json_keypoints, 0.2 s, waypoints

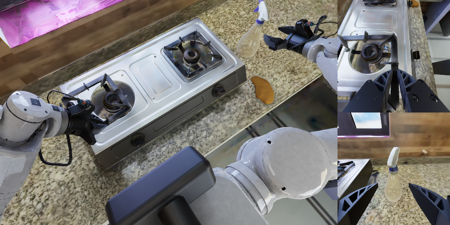R 341 -691 181, 91 -6 -41, -6 -100 0, 76. L 370 41 181, 1 -50 -87, -100 -5 1, 18. Camera 47 5 830, 34 -23 -91, -55 -83 1
{"right": {"points": [231.7, -683.9, 230.1, 344.1, -642.9, 181.1, 337.9, -739.0, 181.1]}, "left": {"points": [368.2, 100.4, 285.2, 350.4, 39.8, 181.4, 388.6, 41.6, 180.9]}}

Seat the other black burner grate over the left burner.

{"right": {"points": [231.8, -683.8, 230.1, 344.2, -642.7, 180.9, 338.0, -739.1, 181.1]}, "left": {"points": [381.3, 54.7, 281.7, 371.1, -5.9, 178.1, 391.1, -5.8, 178.0]}}
